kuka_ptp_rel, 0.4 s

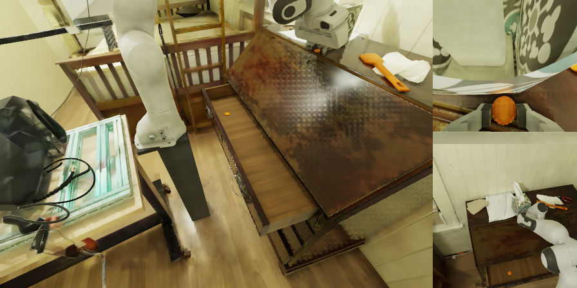R joints 10 16 -12 -122 24 161 14, 648 -26 264, 43 7 -90, 17 -99 0, 30. Camera 69 -627 528, 14 68 -72, 95 -29 -9

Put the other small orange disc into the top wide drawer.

PTP_REL {A1 -0.04, A2 -0.39, A3 -0.04, A4 -0.15, A5 -0.30, A6 -0.22, A7 0.22}
GRIP(25.2)
